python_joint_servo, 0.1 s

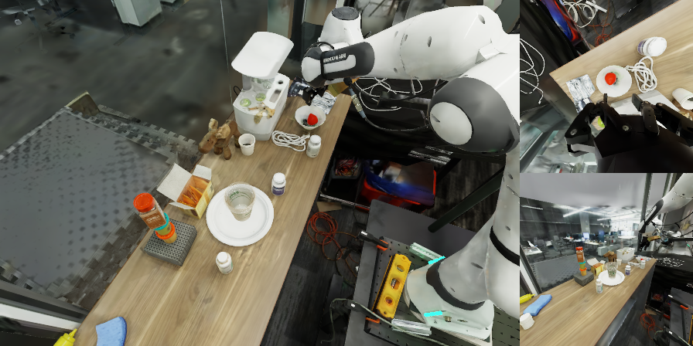R joints -8 27 -34 -105 15 140 -25, 529 -447 160, 12 -18 -98, 43 90 -11, 55. Camera 387 364 835, 23 -52 -82, -91 -41 0
arm.servo_j([-0.144, 0.476, -0.598, -1.838, 0.270, 2.437, -0.438])
arm.gripper.move(0.055)

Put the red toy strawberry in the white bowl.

arm.servo_j([-0.127, 0.481, -0.618, -1.837, 0.240, 2.407, -0.401])
